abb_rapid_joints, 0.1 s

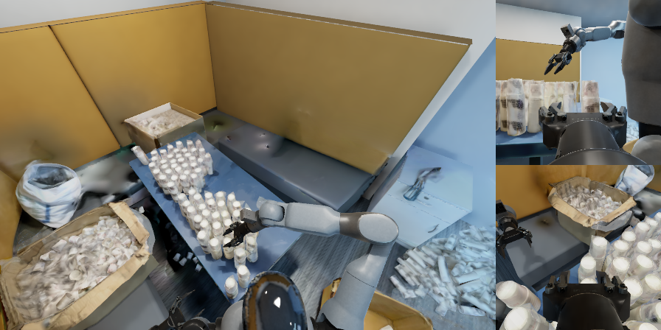R joints -111 -64 91 108 100 -24 -26, 355 159 211, -6 67 -74, 100 8 0, 53. L joints 139 -66 -74 -117 -66 -32 82, 138 256 128, 61 -79 10, -79 -61 0, 82. Camera -43 57 1143, 68 -1 -73, 0 -100 0
T_ROB_R: MoveAbsJ [-111.2,-64.3,91.4,108.4,100.0,-23.7,-26.0], vmax, fine, tool0;
T_ROB_R: g_MoveTo 53.0;
T_ROB_L: MoveAbsJ [139.2,-65.8,-73.7,-116.9,-65.5,-32.3,81.9], vmax, fine, tool0;
T_ROB_L: g_MoveTo 82.3;

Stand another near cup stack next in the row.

T_ROB_R: MoveAbsJ [-110.0,-65.9,90.3,107.1,101.7,-23.3,-26.0], vmax, fine, tool0;
T_ROB_R: g_MoveTo 54.1;
